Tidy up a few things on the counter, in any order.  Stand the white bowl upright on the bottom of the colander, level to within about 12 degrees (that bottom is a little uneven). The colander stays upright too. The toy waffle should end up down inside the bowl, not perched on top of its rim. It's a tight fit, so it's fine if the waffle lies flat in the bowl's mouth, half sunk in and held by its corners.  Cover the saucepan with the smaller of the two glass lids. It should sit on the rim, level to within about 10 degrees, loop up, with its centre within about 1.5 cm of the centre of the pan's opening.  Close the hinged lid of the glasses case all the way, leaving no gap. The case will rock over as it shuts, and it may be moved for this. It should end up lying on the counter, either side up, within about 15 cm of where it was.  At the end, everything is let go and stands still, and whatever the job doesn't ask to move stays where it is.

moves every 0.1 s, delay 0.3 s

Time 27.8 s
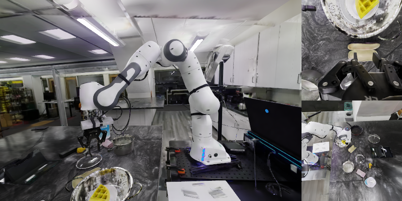C508 R419587403500600495421497439039e525466427

R489525496
R491509497
R492500498
R494497498
R496498498
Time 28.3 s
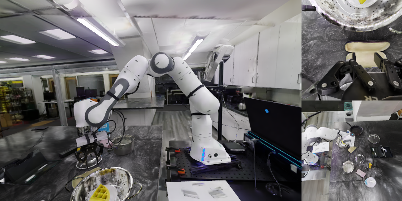C508 R416606403507600493420501440044e512477428

R497500498
R498500499
hold
hold
hold
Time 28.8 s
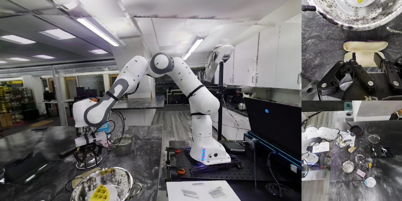C508 R415605403506600493421500439044e511478428

hold
hold
hold
hold
hold
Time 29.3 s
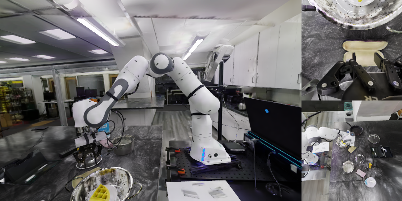C508 R414605403505600494421500438044e510479427

R501514498
R502527497
R503538496499500499500
R504544496498500498500
R505540495497500497500
R504534493496500497500
R504524489494500496500
R505517485492501495500
R506513482491501495500
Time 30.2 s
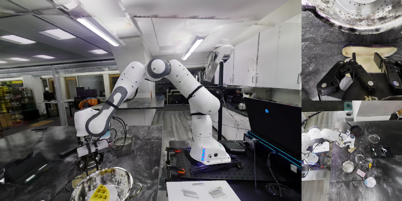C508 R417619402507599493422501438044e507484427

R509511481490501494500
R510514482490501493500
R511516482489500492500
R510514484491500493500
R509512485492500493500
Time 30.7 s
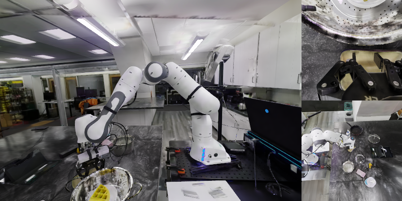C508 R419626397512598486421500438044e503489427

R507506487494501495500
R506502489495501496500
R503490494497501497500
R501482497498500498500
R498463501501500501500
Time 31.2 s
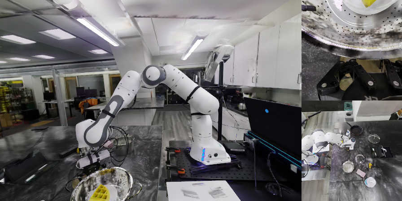C508 R421631394516597480422500438044e501492429

R497445506505500503500
R497432511509500505500
R500426515512501506500
R502442521512502505500
R502460526511503503500
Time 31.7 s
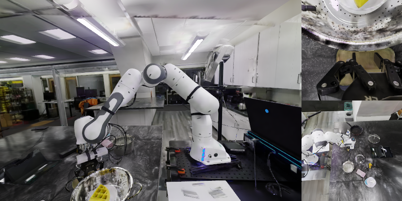C508 R416621395511598482422497437044e504489428

R504484527508503500500
R504501525506503498500
R507509517504503498500
R507510510503502497500
R507507504502502498500
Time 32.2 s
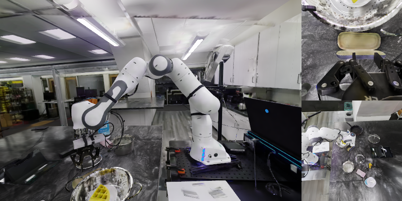C508 R412607402503600492422497437044e509480427

R505504502
R504501502
R504500502
R504500502
R504500502
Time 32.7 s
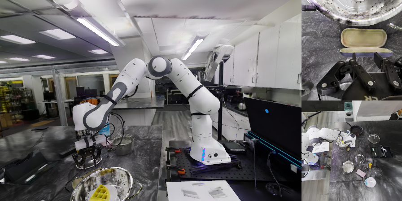C508 R412609404505600493422499437044e509481427

R504500501
R504500501
R504500500
R504499500
R503499499
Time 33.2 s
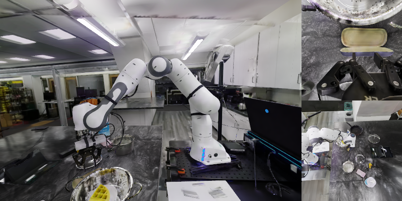C508 R412609404504600494422500438044e509481427

R502498499
R502498499
R502498499
R501498500
R501498500
R501498501
R501498501
R500498501
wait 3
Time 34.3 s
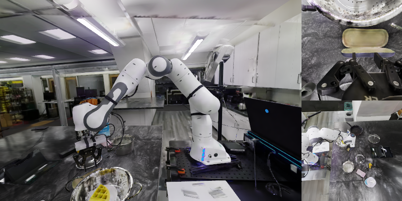C508 R413609404505600494421500439044e509481427

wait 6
R500505499
R501510498500499500500
R501513498
R499515497
R499514495
R498513492
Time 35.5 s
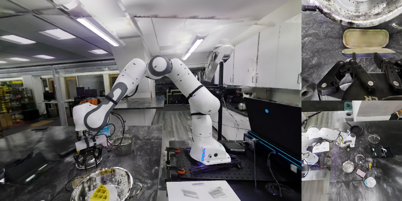C508 R414610404506600494421501438044e509480427

R500512488
R501511485
R503511483
R505510482
R504510484
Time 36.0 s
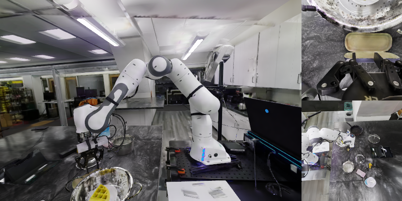C508 R417612402508600494422502438044e509481427

R504508485
R501506490
R498504494
R496502498
R495501499
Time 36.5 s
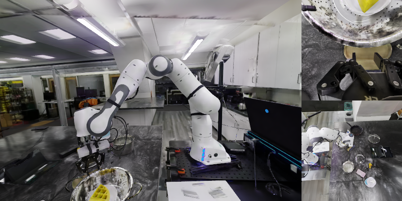C508 R420615397508599494422502437044e509481425

R495501499
R495501499
R496501499
R498501500
hold
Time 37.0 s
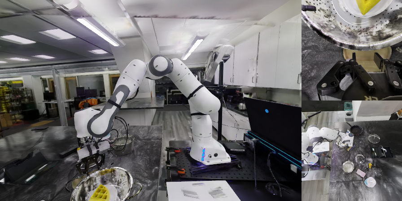C508 R420615396507600493422501438044e509481425

hold
hold
hold
hold
hold
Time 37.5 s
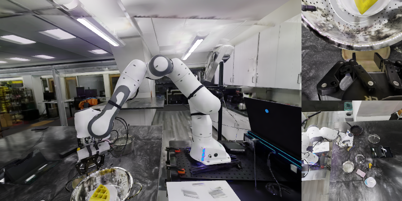C508 R419616396505600494422500438044e509480424

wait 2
R497491499499500499500
R493482498498500498500
R490479504496500497500
R488478509495500496500
R485485514494499494500
R483493517492498494500
R485504512492498494500
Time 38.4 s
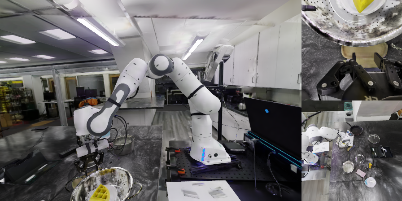C508 R417611397505600494421500439044e510480425

R486514507492498494500
R489520499493498495500
R491523494493498496500
R493518491494497497500
R494513490494497498500
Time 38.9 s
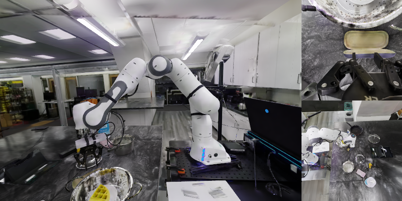C508 R414610405509599491420502440044e509481428

R496509489495498498500
R499509487495498498500
R502510483495498498500
R505511480495498498500
R508513478495499498500
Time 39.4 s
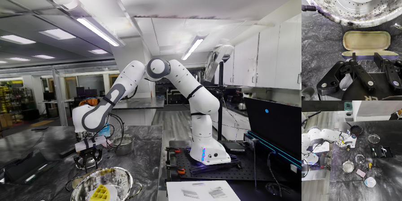C508 R414612403510599490421502439044e507483428

R511515477495499498500
R513517477495500497500
R514519478495500498500
R509517484496501498500
R505514490496501499500
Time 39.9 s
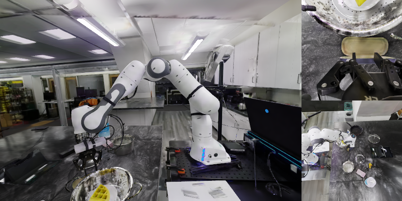C508 R417613398511599488422502437044e507483427

R501510495497501499500
R498508496497501499500
R497506496497501500500
R496505496497501500500
R496505496497501500500
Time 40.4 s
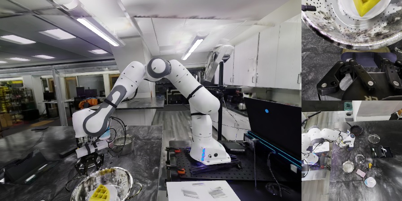C508 R420616395513598488422502437044e507483426

R497504497
R497502498
R496500498
R496499498
R497499499
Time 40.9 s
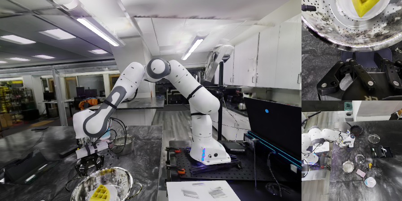C508 R420618394513598486421501439044e506484427

hold
hold
hold
hold
hold
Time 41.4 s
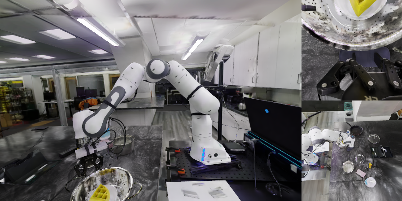C508 R419617394512598485422500438044e506485427

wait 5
R497489507
R493479513
R481475536502496501500
R471475555503493502500
R463478573505490504500
R459483583507487505500
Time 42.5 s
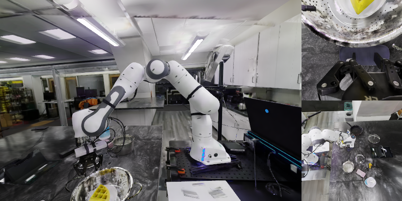C508 R417616396512598484422500438044e506485428

R456488584508486506500
R454492582509485506500
R453494579509485506500
R452495577508485506500
R455496569507487505500
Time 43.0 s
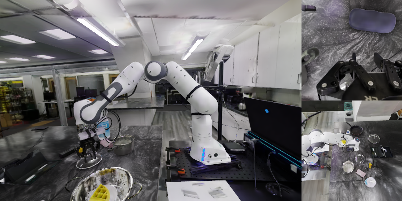C508 R403606425508599490432498427044e505487436

R459498562506489505500
R469506544506492503500
R477515528505494502500
R485514514505496501500
R490511506504498501500
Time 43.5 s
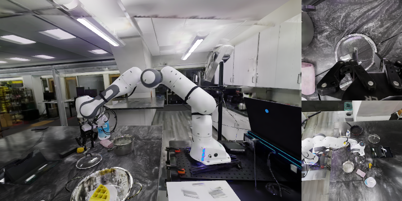C508 R389604450502600496443498418044e501496443

R492505504504498501500
R494500504504499501495
R494498503504499501495
R495498503504499501500
R496500502504499501500
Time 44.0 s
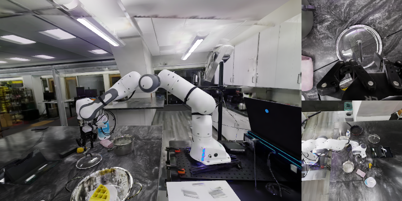C508 R386608453501600496445498417044e499501444

R498501502
R499502502
R499502502
R499501502
R498500501
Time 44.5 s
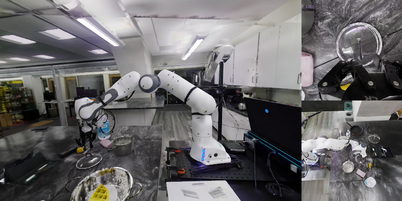C508 R385607453501600500447500415039e498502444

hold
hold
hold
hold
hold
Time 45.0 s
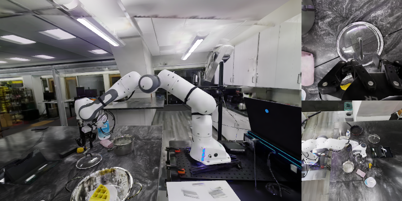C508 R385607454500600500446501416039e498502443

hold
R499511501500495499500
R497522502500490499500
R497532501499490500500
R497538500499492500500
R497535500498494500500
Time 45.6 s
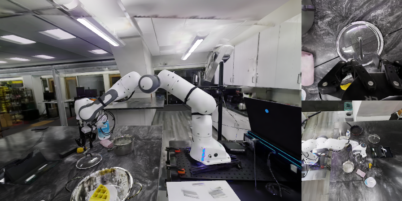C508 R385608454500600501447501415039e498503443

R497529500498496500500
R496517501499496501500
R495507501499497501500
R496500501499497501500
R497497500499497500500
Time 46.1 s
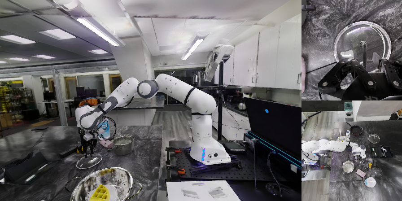C508 R385622454501600501451501413039e496510444

R498497500499497500500
R499498500499497500500
R500499499499497500500
hold
hold
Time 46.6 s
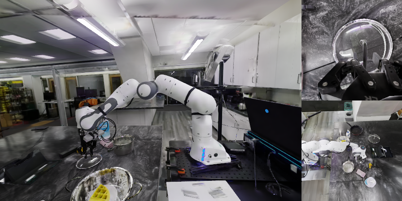C508 R384622454500600501452501412039e495511444

hold
hold
hold
R501500499499500499461
R501500500499501499461
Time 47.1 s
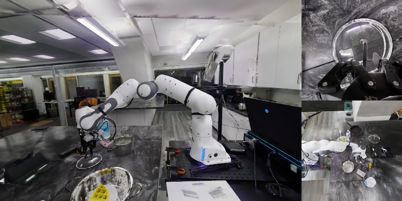C508 R384622454500600501454501411039e495512444

R501500500499501499463
R501500500499501499472
R501500500499500500482
R501500499499500500491
R501500499499500500491
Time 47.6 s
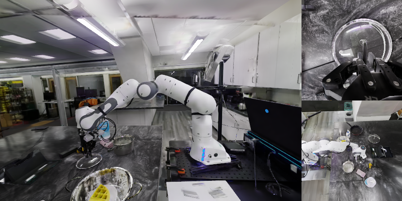C508 R384622454500600501454501411014e495512444

R501500499499500500491
hold
hold
hold
hold
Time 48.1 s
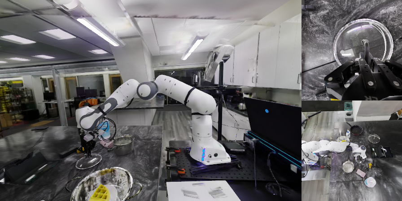C508 R384622454500600500454500411009e495511444

R501487499
R501474499
R501449500
R501425501501501500491
R503405503
R506395504501502500491
R524401512501503499491
R541411519501504499491
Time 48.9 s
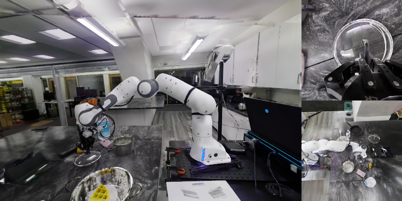C508 R383609454500600499453499412009e498505444

R564439530502504499491
R583462537502504499491
R595481541501503499491
R600490542501503500491
R601493541502503501491
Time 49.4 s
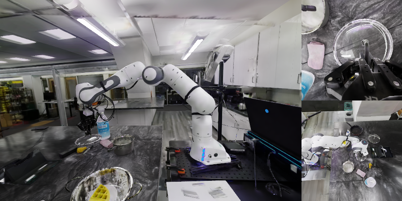C508 R389582459500600499450499413009e506488445

R600492539502503502491
R587498532503503502491
R574504525503503503491
R551510515503502503491
R533514507502501503491
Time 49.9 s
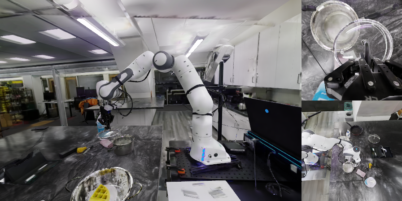C508 R421581477503600498447500415009e524469449

R518509502502501503491
R509501501502501503491
R505495503502501503491
R503492504502501503491
R503491504502501504491
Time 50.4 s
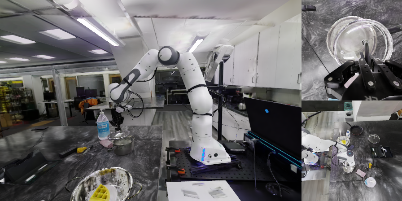C508 R434587480503600498446500416009e531464449

R503491504503501504491
R504492503502500503491
R505493502
R504496500
R502499499
